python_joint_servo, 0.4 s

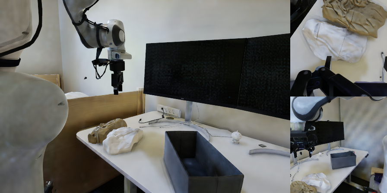R joints 13 4 11 -115 -2 121 87, 531 233 257, 4 -1 -100, 86 50 3, 88. Camera -67 -336 403, 82 55 -19, 56 -83 3
arm.servo_j([0.233, 0.071, 0.192, -2.007, -0.039, 2.112, 1.510])
arm.gripper.move(0.088)

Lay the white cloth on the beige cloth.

arm.servo_j([0.234, 0.070, 0.195, -1.977, -0.010, 2.055, 1.501])
